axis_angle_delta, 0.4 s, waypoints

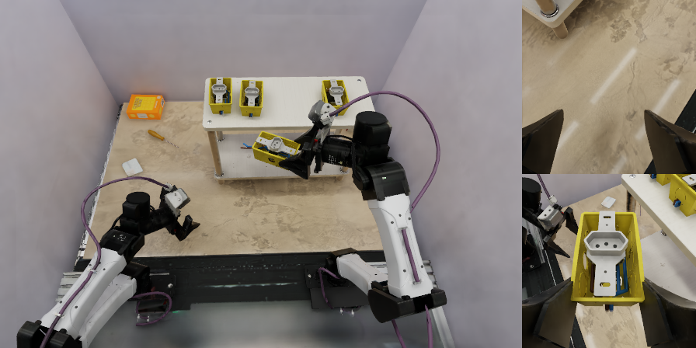R 223 -136 404, 42 88 -22, 89 -45 -9, 61. L 199 154 120, 51 -71 -48, -81 -59 0, 86. Camera -166 -26 983, 50 -6 -87, -7 -100 3

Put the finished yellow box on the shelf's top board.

right position: 2.3 -3.0 6.1; rotation: -0.06 -0.32 -0.95 15.7; gripper: 5.1
left position: 0.0 0.0 0.0; rotation: 0.57 -0.03 -0.82 0.3; gripper: 8.6
